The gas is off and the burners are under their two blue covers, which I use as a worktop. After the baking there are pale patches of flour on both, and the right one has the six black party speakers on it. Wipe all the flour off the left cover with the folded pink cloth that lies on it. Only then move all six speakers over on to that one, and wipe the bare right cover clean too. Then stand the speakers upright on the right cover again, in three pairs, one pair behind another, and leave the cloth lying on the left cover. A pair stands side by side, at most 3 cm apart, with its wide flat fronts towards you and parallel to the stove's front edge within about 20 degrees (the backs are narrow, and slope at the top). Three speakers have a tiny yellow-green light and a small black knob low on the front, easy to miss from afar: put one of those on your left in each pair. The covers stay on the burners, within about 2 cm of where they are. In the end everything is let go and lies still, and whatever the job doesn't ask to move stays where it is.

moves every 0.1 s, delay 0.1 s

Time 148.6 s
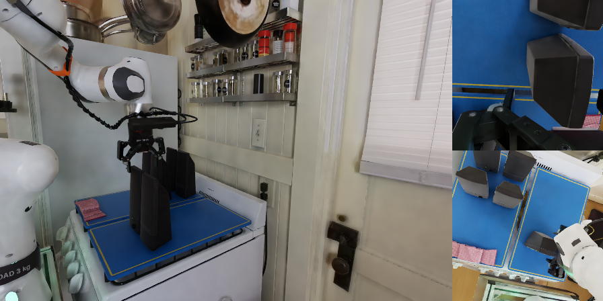C510 R435549440503600504425505434087e394456330

R488480560496503503500
R488496575494503503500
R490506585492503503500
R494510594493503502500
R497511599494503502500
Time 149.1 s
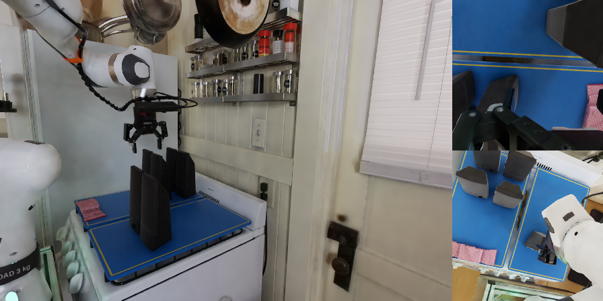C510 R432542464501600505425504434087e395452348

R499511595494503502500
R500510589495502501500
R501509571496501501500
R500509553496501502500
R498507532496500503500
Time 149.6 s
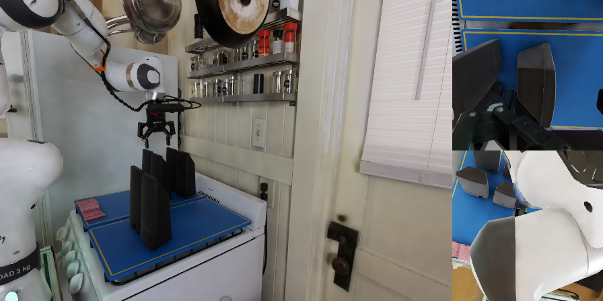C510 R433543493503600503423505436087e393450377

R496505517496500503500
R493504507496500504500
R490504502496501504500
R488504500496501505500
R488506499496501505500
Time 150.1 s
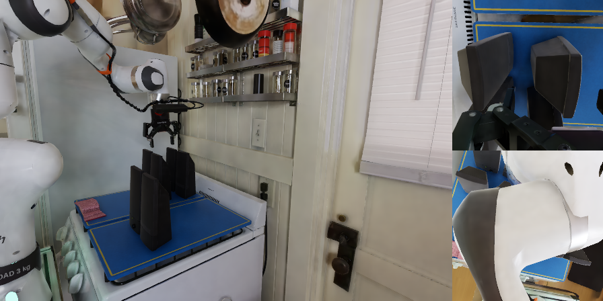C510 R435543497504600503424505436087e392452385

R488506499496501504500
R491506500497500503500
R494505501
R497503501
hold
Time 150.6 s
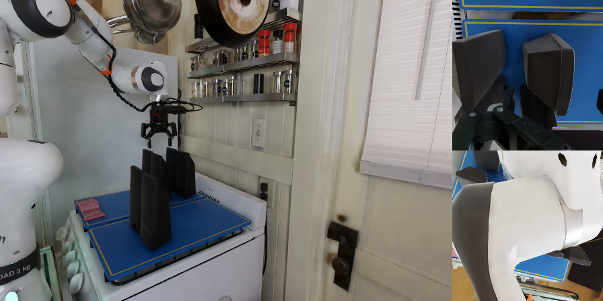C510 R432545497500600500423500436087e392452386

hold
R501498499
R500498499
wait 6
R499501498
R500502498
R500513498
R500524497
R500540498
R501552501
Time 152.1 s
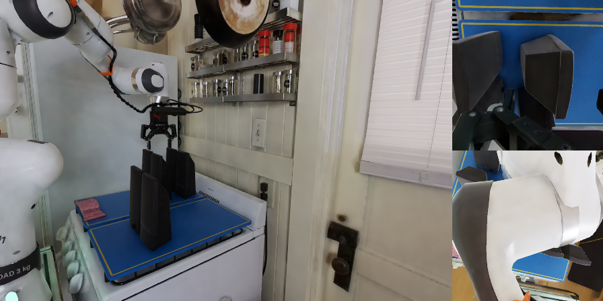C510 R431548496499600499423499436087e392453388

R503553503
R504549504
R505534505
R505521505
R505511505503501499500
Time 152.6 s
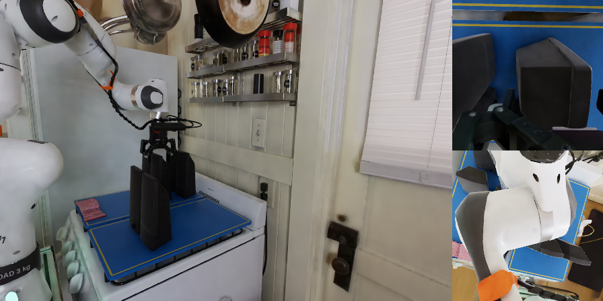C510 R431563495500600497423498436087e391454392

R505506505503501499500
R505505504503501499500
R505505504
R504505504
R503505503
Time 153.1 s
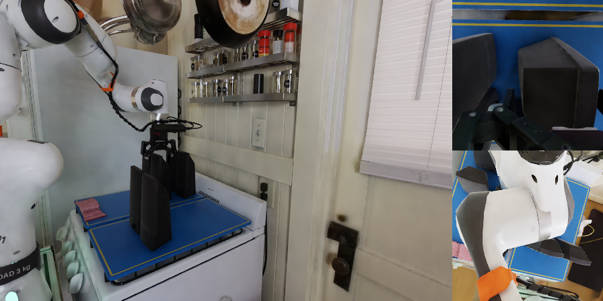C510 R432563496500600499423499436087e391454392

R503504501
R502502501
R501501501
hold
hold
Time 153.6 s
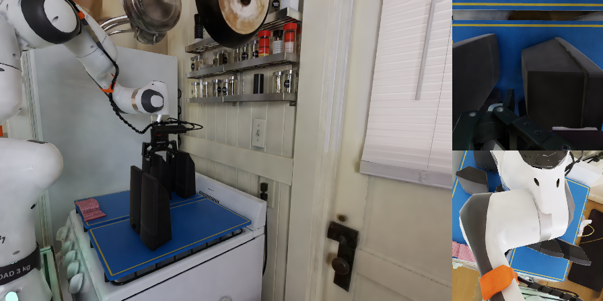C510 R432564497500600500423500437087e391454392

hold
hold
hold
R500500500500500500460
R500499500500500500460
R500499500500500500460
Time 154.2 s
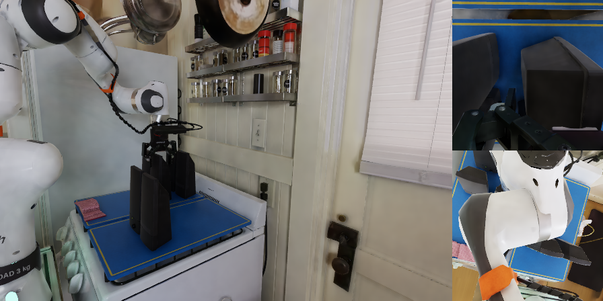C510 R432564497500600500423500437075e391454392

R500499500500500500460
R500499500500500500460
R499500499499500500460
R499500499499500500460
R499500499499500500460
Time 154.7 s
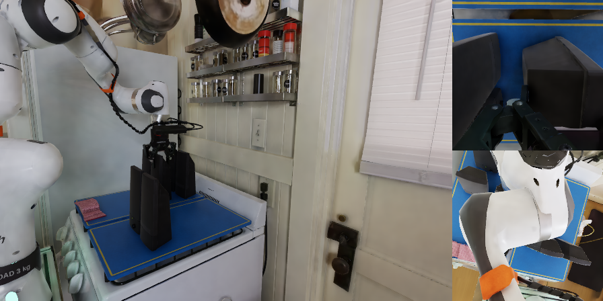C510 R433564497501600501423501437059e391454392

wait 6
R500492501
R500484504
R501477506
R504470509
R506473508
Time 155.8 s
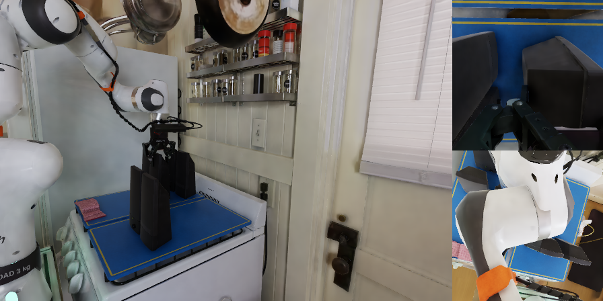C510 R431561497500600499423499436059e391454393

R507480506
R506486503
R506490501
R506491501
R506491501
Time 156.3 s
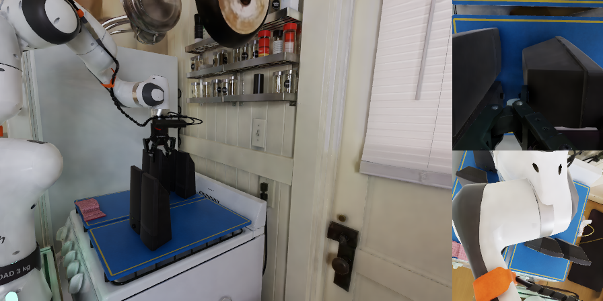C510 R432558499500600499423499436059e391454393

R506492501
R505493500
R503496499
R502498498
R500499498
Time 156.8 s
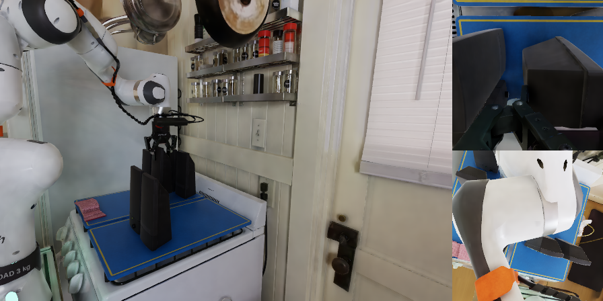C510 R433556500500600500422500437059e391454392

R500499498
R499499498
R499499498
R499500499
R498500499
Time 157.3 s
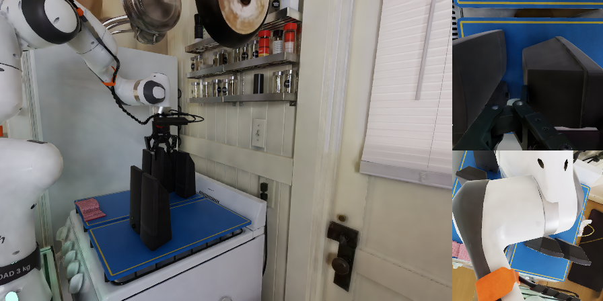C510 R433556499501600500423500437059e391454392

R498501499
R498501499
R498501499
R498501499
hold
R500500498
R501500498
R509499487
R516499477
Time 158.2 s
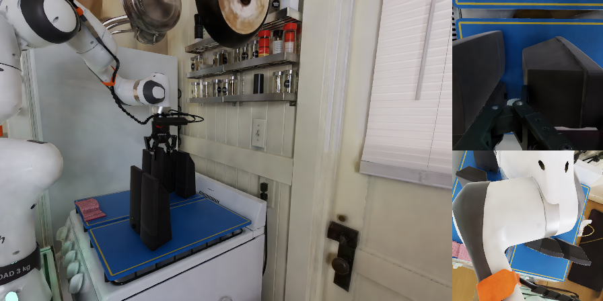C510 R433556498501600499423500437059e392454390

R528500459
R537499444
R544499434
R546498429503498501490
R547498430504497501490
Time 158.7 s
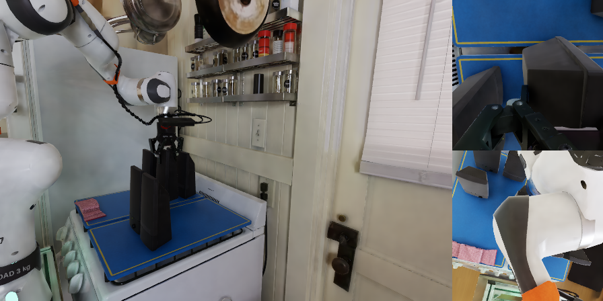C510 R447556479501600496421498438059e395451380

R548499432505497501490
R549499435505497501490
R549500436505497500490
R548500440505497500490
R547500443505497499490
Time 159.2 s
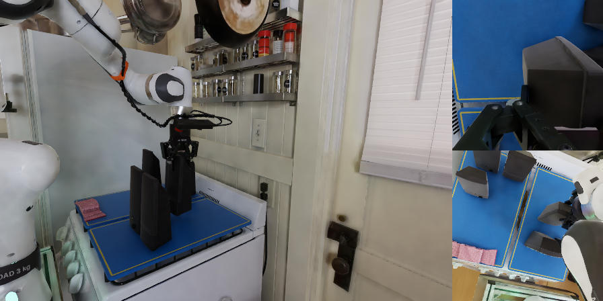C510 R465556451500600496422497438059e398450363

R539503455504498499490
R532506466504498499490e498500489
R521509483504498499490
R515511494503497498490
R509510503503498498490
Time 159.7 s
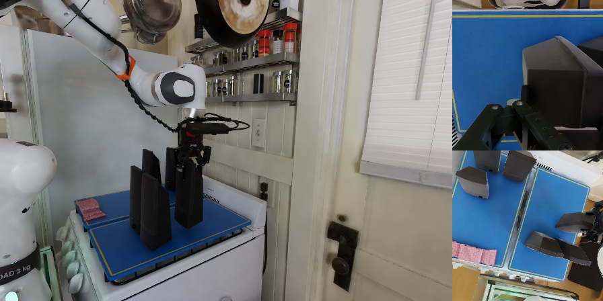C510 R475558436499600498422498437059e398450356

R507508506502498498490
R508509506502498498490
R510510506
R511511505
R511512505
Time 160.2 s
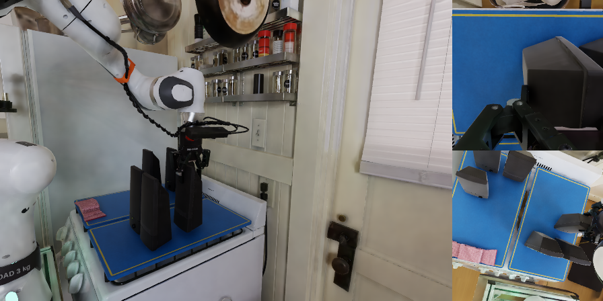C510 R474561436499600498423498437059e398450356

R512509505
R512507505
R512504505
R512503505
R511502504
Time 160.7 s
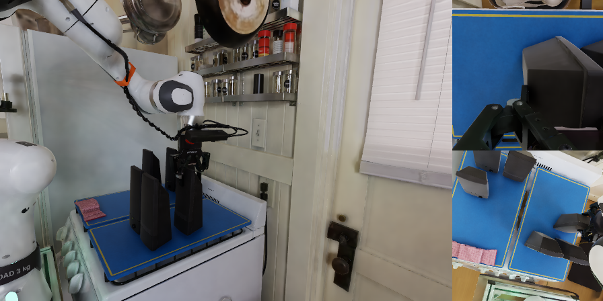C510 R474563437500600498423498436059e399450358

R511502504
R509502504
R506502504
R503501503
R502499503
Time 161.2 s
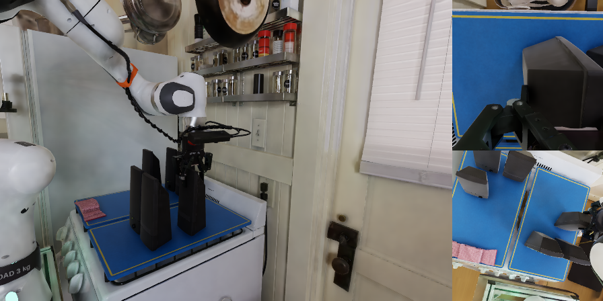C510 R477564437501600500423500436059e399450359

R501498502
R501498501
hold
hold
hold
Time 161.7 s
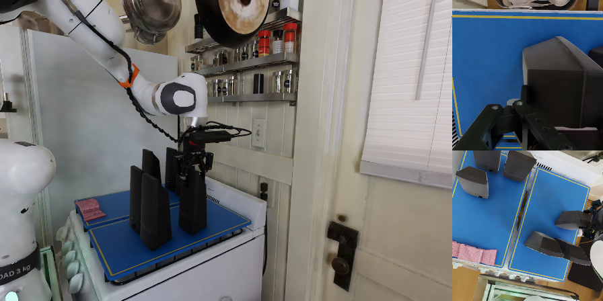C510 R477563438501600500423501436059e399450360

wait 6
R497500498500500501528
R495500497500500501528
R493500495500500501528
R491500493500500501521
R489497494500500501513
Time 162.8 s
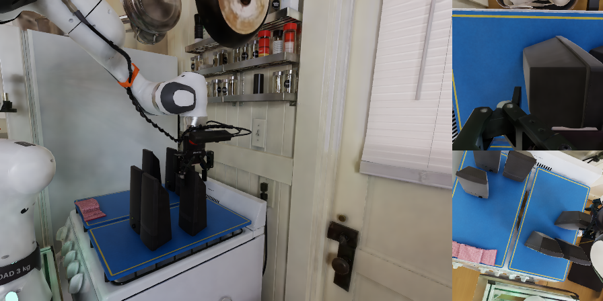C510 R477563438501600501423501436082e398450359

R489494495
R481476506
R475458515
R464450533
R456449546
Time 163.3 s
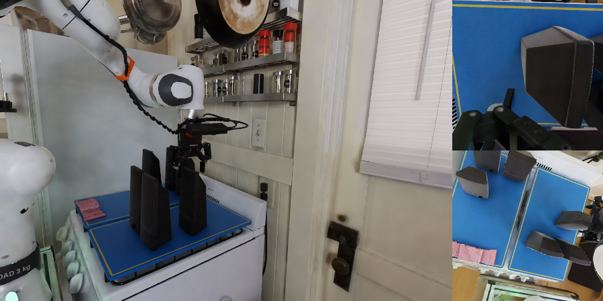C510 R472553443500600502424501435087e397450357

R449467555
R445485561498502500500
R446499563497502501500
R448507564496503501500
R451510565496503501500
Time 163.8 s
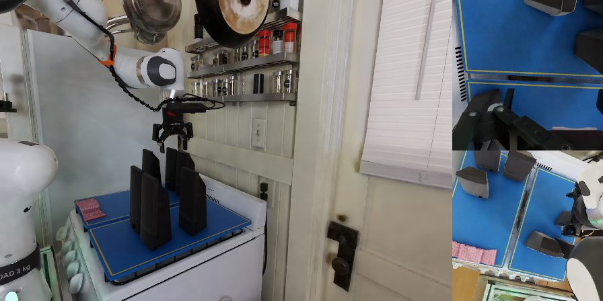C510 R451542466500600504425503434087e395449361

R453510567496503500500
R454509568496503499500
R455508570496503499500
R456508570496503499500
R456508571496503499500
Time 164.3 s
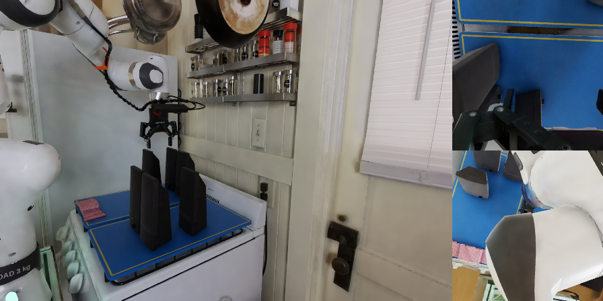C510 R431543491499600503425502434087e393451378

R458508570496503499500
R459508569496503499500
R467507559496503499500
R475507550497503499500
R487507533497503498500
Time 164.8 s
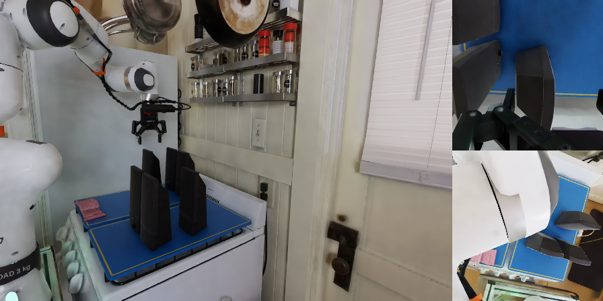C510 R415543514499600503425501434087e389455395

R495506519497503498500
R500505508497503499500
R500504503497503499500
R501504500498503499500
R501504499498503499500
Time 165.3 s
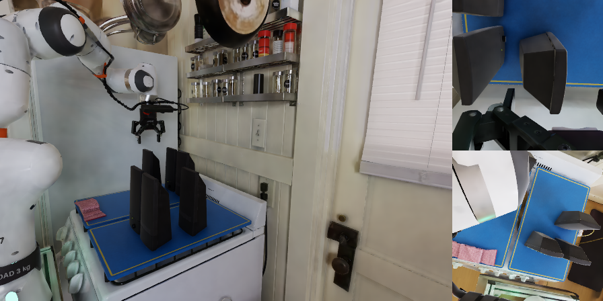C510 R413543519499600502425501434087e388459402

R501505499498503499500
R501506498498503499500
R501505499498502499500
R502504500
R501502500
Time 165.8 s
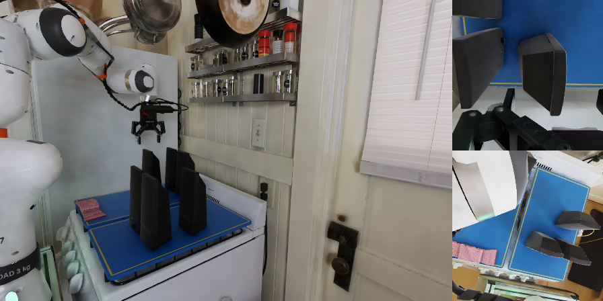C510 R413545519500600500423500436087e388459403

hold
hold
hold
hold
hold
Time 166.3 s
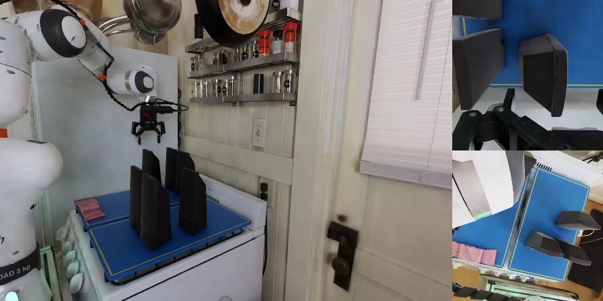C510 R413545519500600500423500436087e388460404

hold
R502501500
R502503502500498500500
R503513503
R504524505500497500500
R504539505500497500500
R503551505501497500500
R503551505502497500500
R501546504503498501500
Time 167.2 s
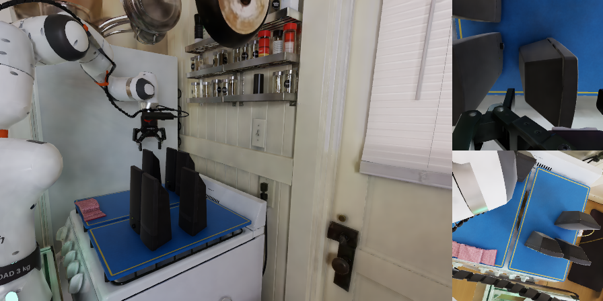C510 R415556520502600497424499436087e387461407

R499530504504498502500
R498517503504498502500
R498507503504498502500
R498502503504498502500
R498501503504498502500
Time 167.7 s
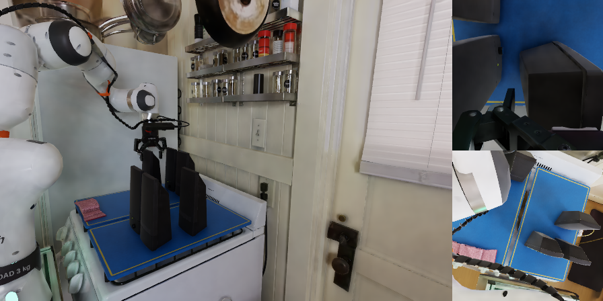C510 R415564520502600497424499436087e387463410

R498502502504498502500
R498502502504498502500
R498502500503498502500
R498500498
R499499498
R499497498
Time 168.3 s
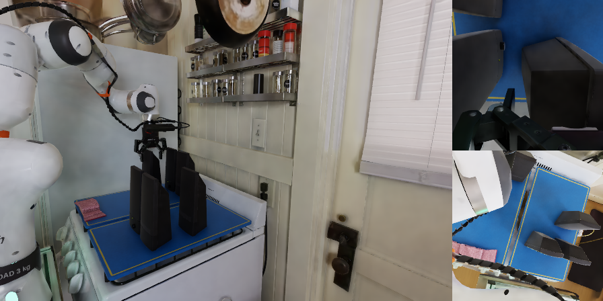C510 R415565521501600500425500434087e387463409

R499498498
hold
hold
hold
hold
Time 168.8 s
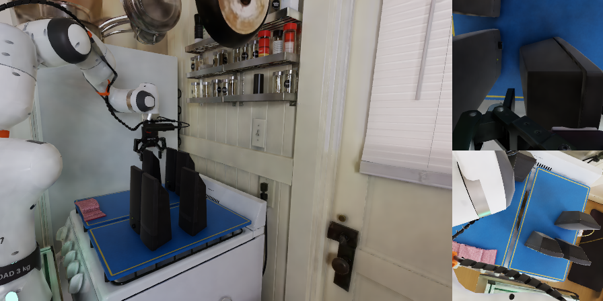C510 R414564520500600500425500434087e387462408

hold
R501501502
R501500502500501499460
R501500502500501499460
R501500501500501500460
R501501501500501500460
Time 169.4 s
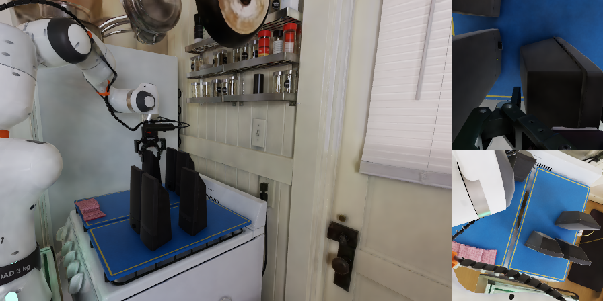C510 R414564520500600500425500434066e387462408

R501501501500501500460
R500501500499501500460
R500501500499500500460
R500501500499500500460
hold
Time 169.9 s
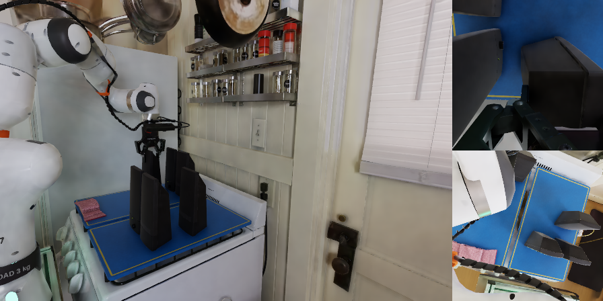C510 R414564520500600501425500434059e388462408

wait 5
R500493503
R501485505
R501477507
R502470509
R502471508
R503476506
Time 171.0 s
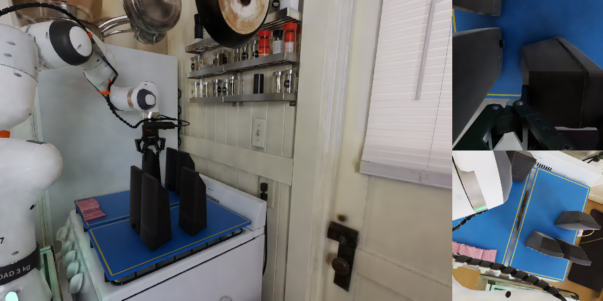C510 R414561522500600499425499434059e387463410

R503482504
R503486502
R502488502
R502489501
R501491500
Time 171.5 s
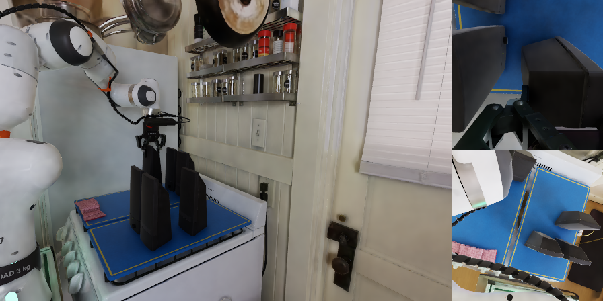C510 R415558523500600499425499434059e388463410

R500494499
R500496498
R499498497
R499499497
R499499497
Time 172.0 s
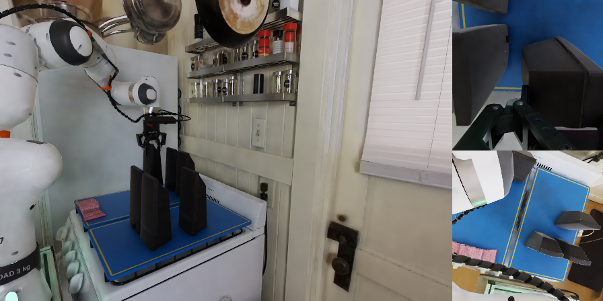C510 R415556524500600500425500434059e388463410

R499500497
R499500497
R499501498
R500501498
R500501498
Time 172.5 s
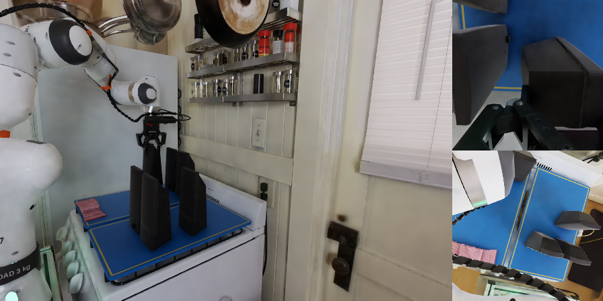C510 R415556523500600500425500434059e388463409

hold
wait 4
R501500500
R502500499
R509500488
R516500478
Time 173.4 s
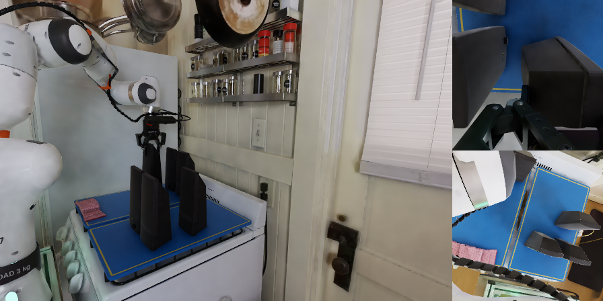C510 R415556522499600499425499434059e388462407

R528499459
R537499444501500499490
R543498432
R546498426
R547498424503499500490
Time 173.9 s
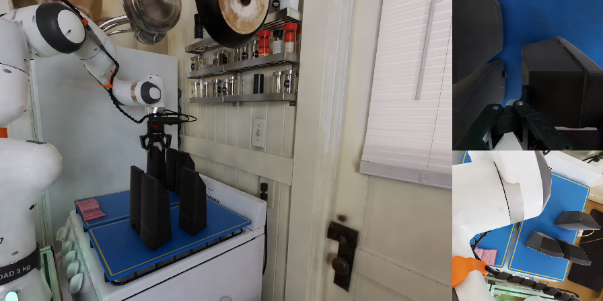C510 R428556504500600497423499436059e391456396

R547498425503499500490
R547498427503498500490
R547498429503498500490
R546497432503498500490
R546497435503499499490
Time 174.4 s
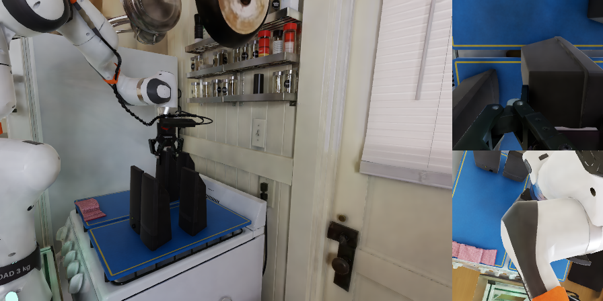C510 R447557476499600497422498437059e395451378

R539499446504499499490
R533502456504498499490
R522505473503498499490
R515507487503498498490
R510506497502498498490
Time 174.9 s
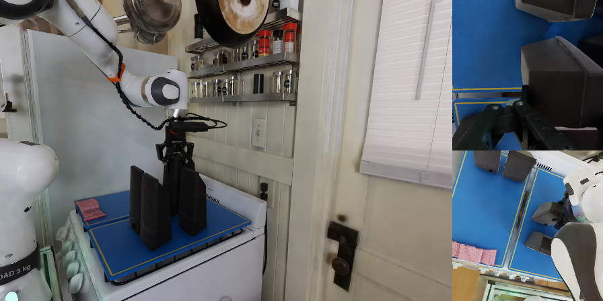C510 R457559458498600499422498437059e397449366

R508505502502498498490
R509504503501498498490
R510505504501498498490
R511506505501498498490
R512508505501499498490
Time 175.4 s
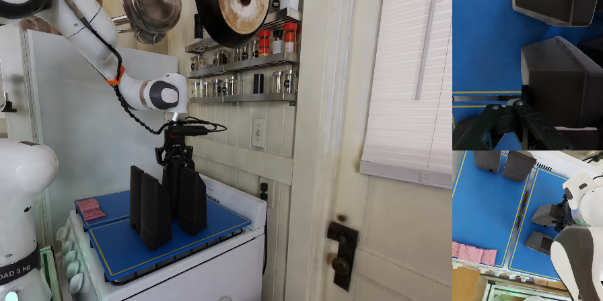C510 R456561458498600499423498437059e397449366

R512507505
R512505505
R512503506
R512501506
R512500506
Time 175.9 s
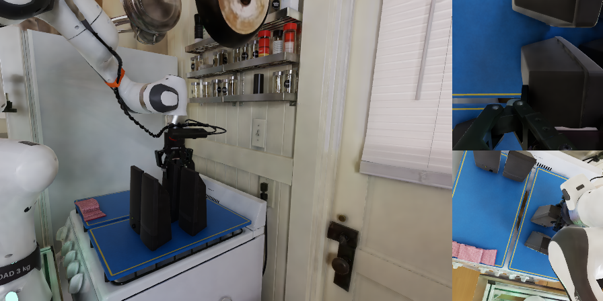C510 R456563458498600498423498437059e397449367

R512499506
R512499506
R510499505
R508499504
R506499503
